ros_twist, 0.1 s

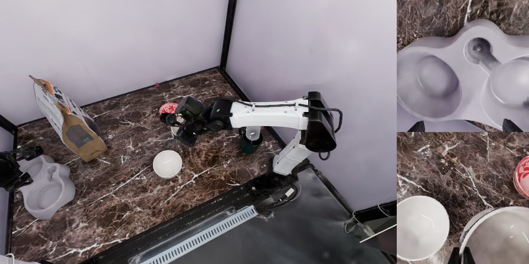R 273 -107 158, 42 42 -81, 71 -70 1, 7. L 382 457 116, 21 0 -98, -88 -43 -19, 79. Camera -107 -3 779, 50 -24 -83, -42 -91 1

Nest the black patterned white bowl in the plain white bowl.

right_twist: {linear: {x: -0.177, y: 0.192, z: 0.005}, angular: {x: 0.16, y: -0.13, z: 0.46}}
right_gripper: {position: 0.000}
left_twist: {linear: {x: 0.000, y: 0.000, z: 0.000}, angular: {x: 0.00, y: 0.00, z: 0.00}}
left_gripper: {position: 0.079}
